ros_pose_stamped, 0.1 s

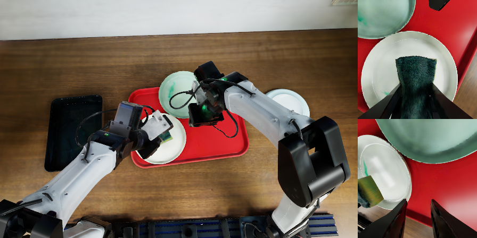R 327 -36 81, -3 33 -95, 20 -92 -32, 32. L 281 90 81, 28 -43 -86, -82 -57 2, 33. Camera 66 24 790, 36 -1 -93, -4 -100 -1
right_pose: {position: {x: 0.3267, y: -0.0362, z: 0.0813}, orientation: {x: -0.981, y: -0.101, z: -0.003, w: 0.166}}
right_gripper: {position: 0.0318}
left_pose: {position: {x: 0.2807, y: 0.0902, z: 0.0811}, orientation: {x: 0.854, y: -0.445, z: 0.234, w: 0.132}}
left_gripper: {position: 0.0333}

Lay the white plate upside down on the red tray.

right_pose: {position: {x: 0.3163, y: -0.0259, z: 0.0604}, orientation: {x: -0.979, y: -0.090, z: 0.029, w: 0.183}}
right_gripper: {position: 0.0316}
left_pose: {position: {x: 0.2806, y: 0.0902, z: 0.0813}, orientation: {x: 0.855, y: -0.445, z: 0.233, w: 0.131}}
left_gripper: {position: 0.0221}
